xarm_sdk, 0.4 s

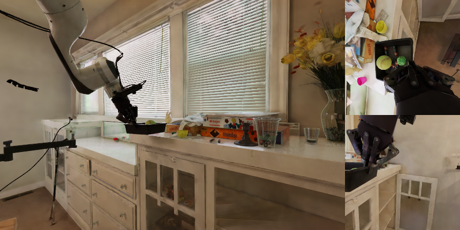R 564 325 71, 43 -14 -89, -87 -32 -37, 9. Camera 199 -448 152, 62 79 -4, 79 -62 -1
arm.set_servo_cartesian([564.0, 325.1, 71.5, -157.5, -15.3, -75.9])
arm.set_gripper_position(85)

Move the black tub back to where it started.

arm.set_servo_cartesian([533.8, 269.4, 86.0, -156.5, -13.7, -78.3])
arm.set_gripper_position(1)
